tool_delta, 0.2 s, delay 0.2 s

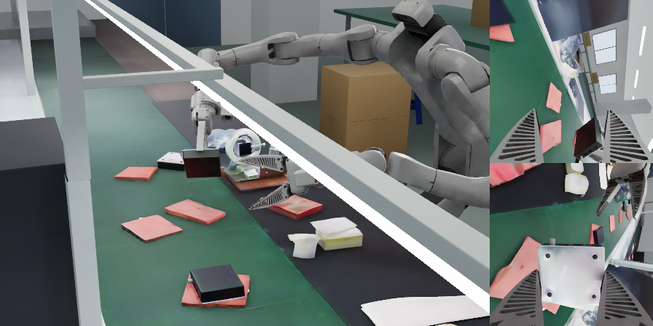R -129 654 1898, -2 63 -78, -3 -78 -63, 111. L 9 647 1679, -95 25 20, -20 -95 24, 119. Camera 832, 0 33 94, 100 0 0

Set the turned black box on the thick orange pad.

R516573528458508519460 L428570528485478449501
